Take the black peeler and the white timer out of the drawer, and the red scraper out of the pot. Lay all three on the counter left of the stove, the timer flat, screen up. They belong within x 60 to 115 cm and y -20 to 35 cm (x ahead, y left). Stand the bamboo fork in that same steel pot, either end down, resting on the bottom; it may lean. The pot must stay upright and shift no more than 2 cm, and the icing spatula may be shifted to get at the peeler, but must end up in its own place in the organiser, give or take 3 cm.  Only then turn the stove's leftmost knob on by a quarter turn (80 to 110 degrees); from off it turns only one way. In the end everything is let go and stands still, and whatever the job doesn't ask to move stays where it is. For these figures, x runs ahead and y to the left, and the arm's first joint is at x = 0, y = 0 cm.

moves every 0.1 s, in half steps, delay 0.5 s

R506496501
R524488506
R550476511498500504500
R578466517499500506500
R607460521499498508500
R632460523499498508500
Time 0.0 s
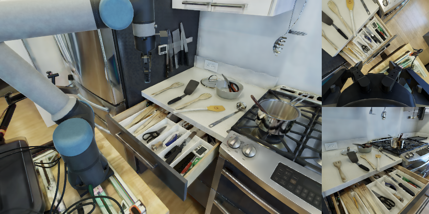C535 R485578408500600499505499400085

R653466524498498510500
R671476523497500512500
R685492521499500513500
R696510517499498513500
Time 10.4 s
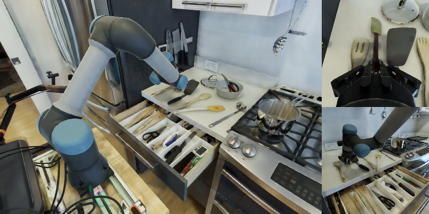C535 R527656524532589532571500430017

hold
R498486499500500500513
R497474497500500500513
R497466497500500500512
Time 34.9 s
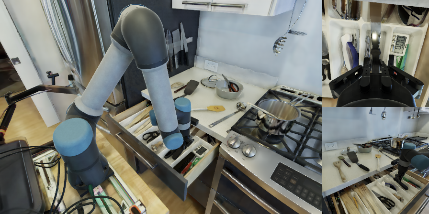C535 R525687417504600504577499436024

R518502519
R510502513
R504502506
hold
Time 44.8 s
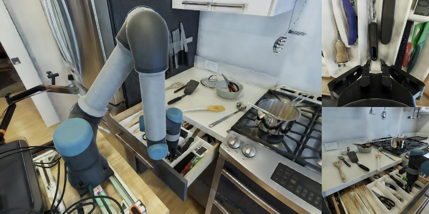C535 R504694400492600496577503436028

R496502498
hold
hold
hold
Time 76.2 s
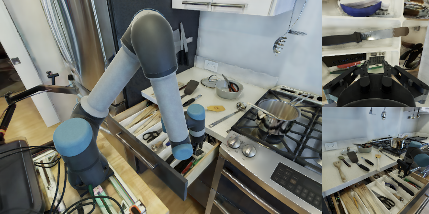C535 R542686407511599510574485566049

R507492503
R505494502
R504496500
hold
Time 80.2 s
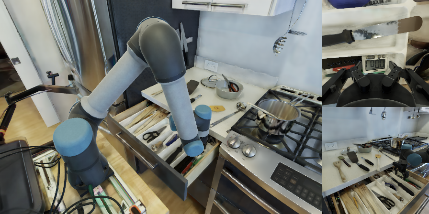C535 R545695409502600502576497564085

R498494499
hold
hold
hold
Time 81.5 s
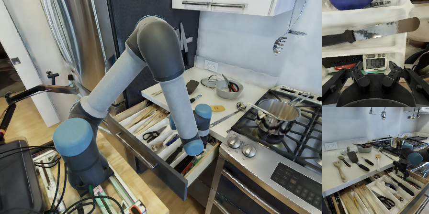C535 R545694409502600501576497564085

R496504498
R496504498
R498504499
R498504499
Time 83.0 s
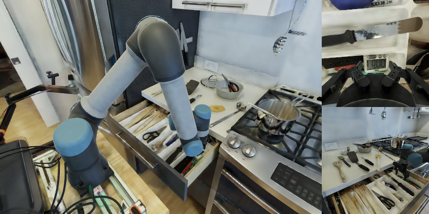C535 R544695409502600501576497564085

R502504501
hold
hold
hold
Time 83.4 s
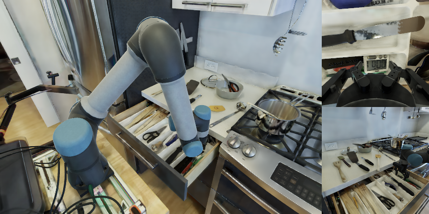C535 R544696409502600501576498564085

hold
hold
R502500501500500500481
R502500501500500500481
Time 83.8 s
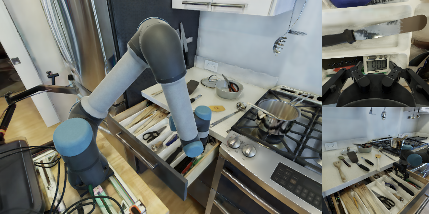C535 R544696409501600501577499564085

R500500500500500500483
R498498499500500500489
R498498499500500500489
R498496499500500500489
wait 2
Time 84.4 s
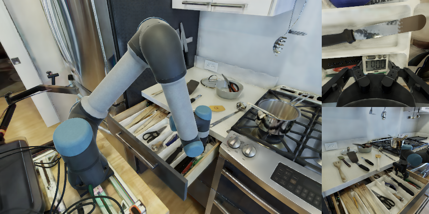C535 R545696409501600501576498564077

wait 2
R498488499501500498490
R497476497504500495490
R495468496506500492490
R495466496508500492490
R497472497505500493490
R498472495
R498472495
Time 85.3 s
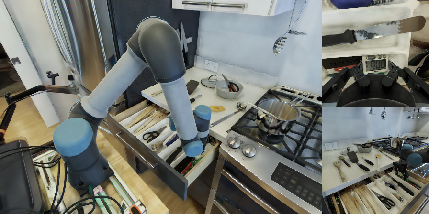C535 R544695409502600501576498564077

R496466494
R496466494
R494468493
R496474494
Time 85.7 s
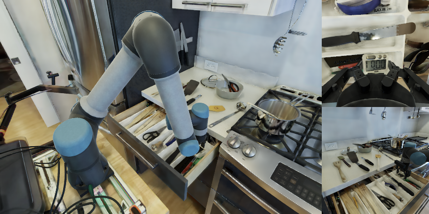C535 R543690408506600505576492564077

R499486497
R501496498
hold
hold
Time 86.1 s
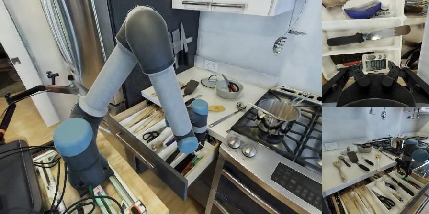C535 R542684407506600505576492564077

hold
hold
R506464507503498497490
R508384521505492493490
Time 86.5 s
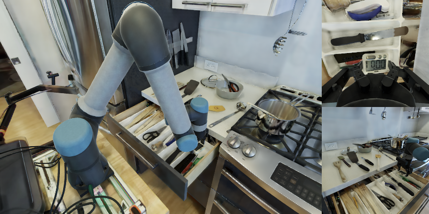C535 R542682406506600505576492564077

R503312534508486492490
R493324530505486493490
R493406516503492497490
R499474506
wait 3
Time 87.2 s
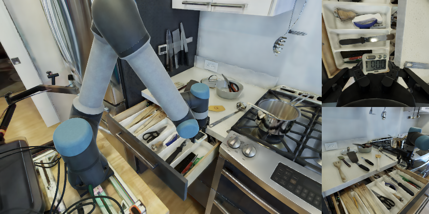C535 R542660410509599509572488568077

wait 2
R511500514
R539500546
R569500592
R587502630
R584504646
R567508637
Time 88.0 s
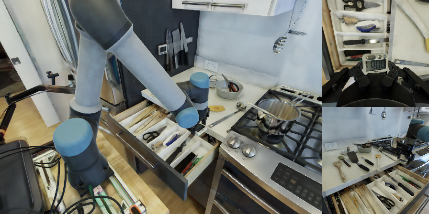C535 R542652412510599510571486569077

R540508597
R516506544
R502502510
hold
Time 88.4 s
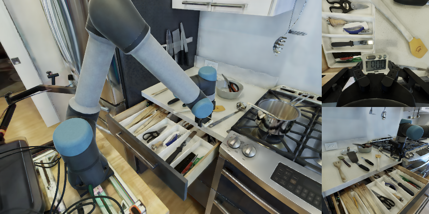C535 R554652429510599510571486569077

hold
hold
R498510499
R498520499
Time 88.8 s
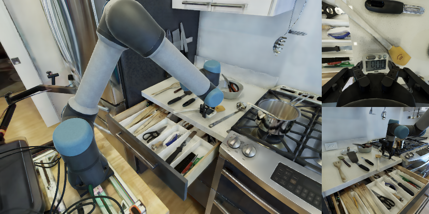C535 R562653445510599510571486569077

R500526500
R500526500
R498518499
R498508499
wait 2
R498502499500502500514
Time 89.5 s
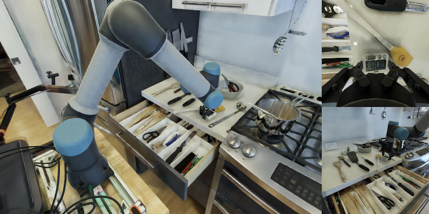C535 R562656445510599510571486569077

R498502499500502500508
R498502499500500500508
R500500500
R500488500
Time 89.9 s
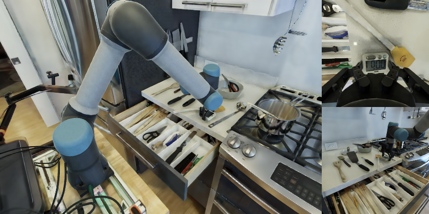C535 R562657445510599510571486569077

R500476500
R501466498
R503470499
R504470500501490498492
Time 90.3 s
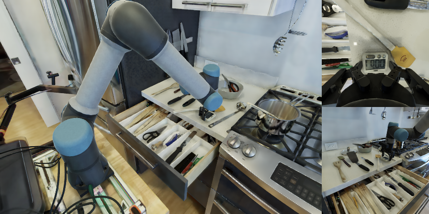C535 R561657445510599510571486569085

R505470498501478498492
R504464495501468498485
R505464493501468498492
R506464492501466498484
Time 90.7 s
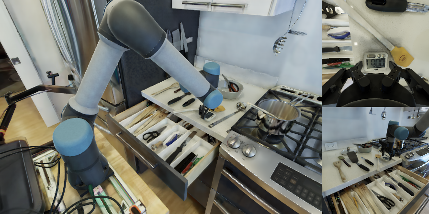C535 R561655444509599509571487569085

R508464492501466498491
R506472496501478498492
R507482499501492498500
R506488501
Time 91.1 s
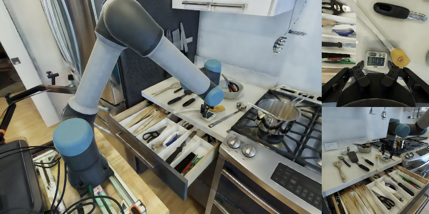C535 R560651444507599511561487578072

R504488500
R504490500
R504490500
R504494502
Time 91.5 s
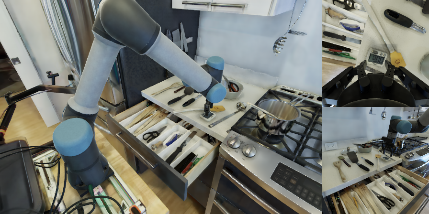C535 R561647442505599512546487588060

R502496501
hold
hold
hold
hold
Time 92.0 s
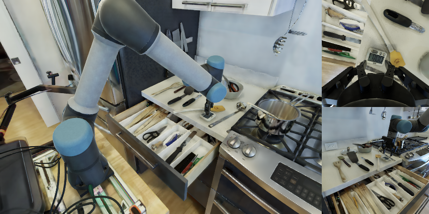C535 R561646442506599512546487588060

R501500498
R504498491501496498500
R508498482502488496500
R512498473502482496500
R514498464502478495500
R518496455502474495500
R519496447501468492500
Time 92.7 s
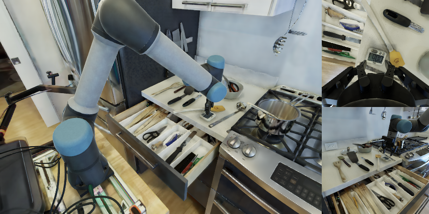C535 R561646442506599512546486588060

R521496442502464490500
R519496438501462487500
R520496435501460487500
R520496430499458487500
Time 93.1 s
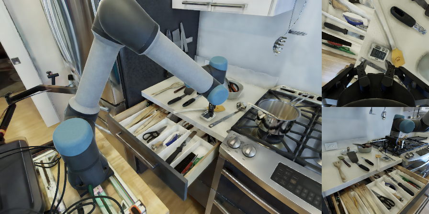C535 R564645437508599514535484592060

R519494427500456485500
R518494425498456484500
R515494426498456484500
R513494425497456483500
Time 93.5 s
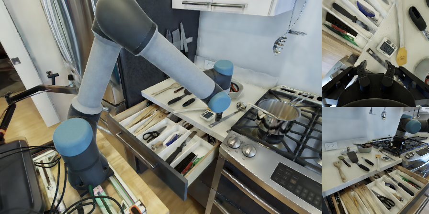C535 R568644426511598518512481597060

R510494428497456481500
R509494430497458483500
R507494435497462483500
R505494439494464484500
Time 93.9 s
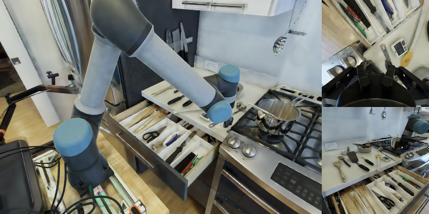C535 R572642413515597521482482597060

R503496444494468484500
R502496451495470487500
R501498459497476488500
R499498467496480489500
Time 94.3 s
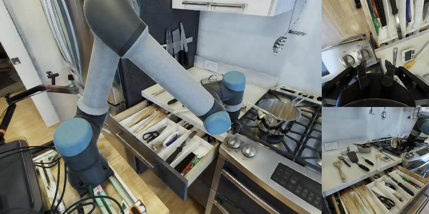C535 R575641400520595524455487588060

R498500475497486492500
R498500484497490497500
R499502493
hold
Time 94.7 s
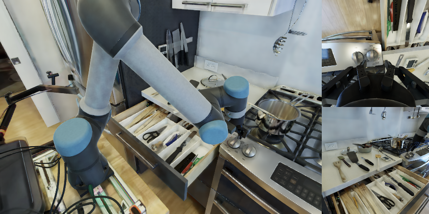C535 R576640390524594525437495577060

hold
hold
hold
R503512503500500500476
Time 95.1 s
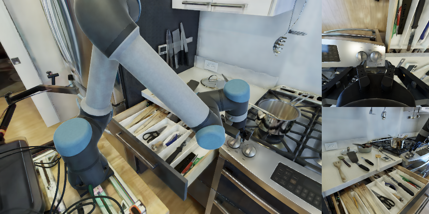C535 R576639386526593526430500572060

R506522507500500500476
R509532510500500500478
R507526510500500500493
R505522509
R506520507
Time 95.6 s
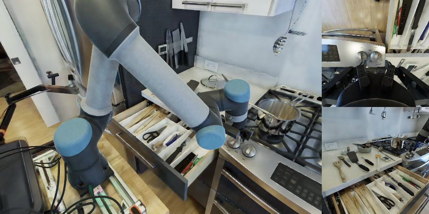C535 R576639386526593526430500571059

R506522507
R506522507
R504520506499500502487
R505518504499500502487
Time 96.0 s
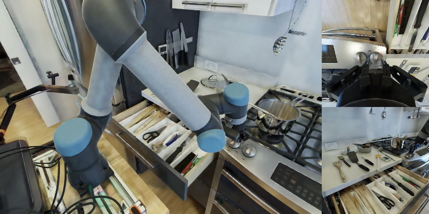C535 R577643387526593526430500572036

R503512503500500500489
R503506503
R501504503
R499504502
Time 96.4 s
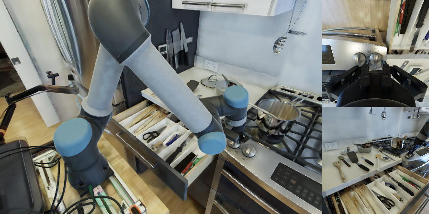C535 R578646388526593525430500572035

R499506502495480496500
R499506502489462491500
R499504502481432483500
R500502500477416479500
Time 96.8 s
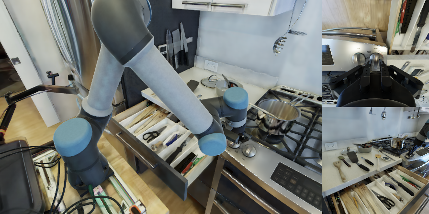C535 R578647388526593525430500572023

R500502500472400474500
R502502501471398472500
R502502501471396472500
R502502501471396472500
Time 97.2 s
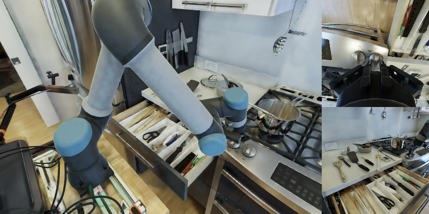C535 R578648388526593525420506560023

R500502500471396472500
R500502500471396472500
R500502500476410476500
R500502500480426480500
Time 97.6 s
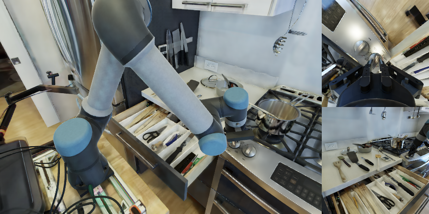C535 R579648389526593525405529491023

R500502500490460489500
R501502503495484496500
R499502502
hold
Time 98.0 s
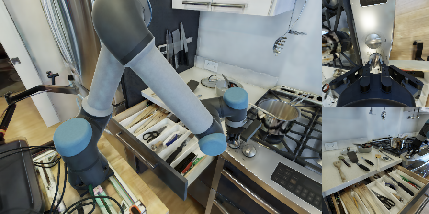C535 R579648389526593525432536436023

R500502500500500500515
R500500500500500500515
R496490498500500500521
R493478495500500500509
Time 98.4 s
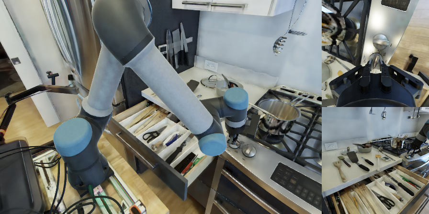C535 R579648389526593525452535420023

R491470491500500500507
R491468490
R491470491
R491468491500500500534
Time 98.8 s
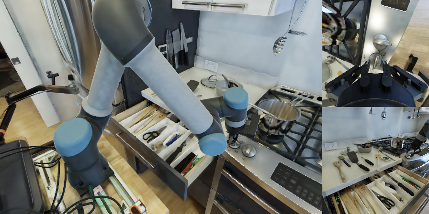C535 R579647389526593525452535420038

R491468491500500500534
R491466490500500500532
R491466490500500500520
R491468491500500500508
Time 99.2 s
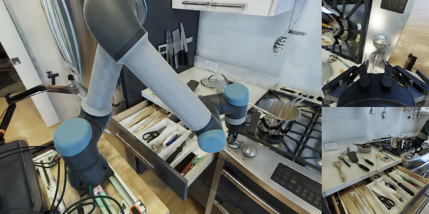C535 R577643388526593525452535420046

R493480495
R496492498
hold
hold
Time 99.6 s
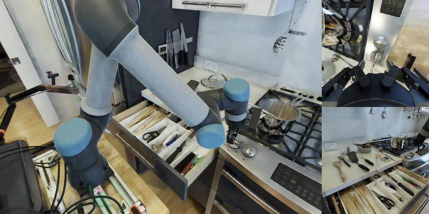C535 R576637386526593525452535420076

hold
hold
hold
hold
